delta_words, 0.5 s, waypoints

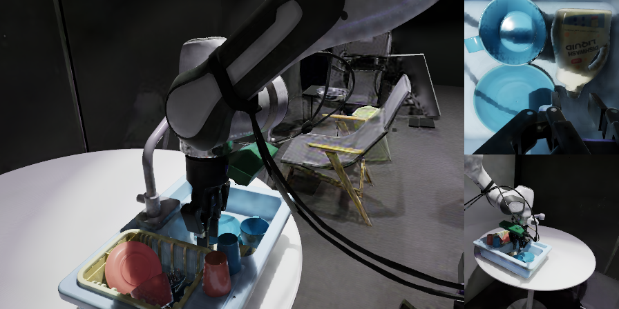R -45 419 535, -2 100 -7, -42 -8 -90, 31. Camera 497, 0 43 90, 100 0 0

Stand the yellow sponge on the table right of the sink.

R left 2 down 17 near 4 tipnear 1 tipleft 1 open 1
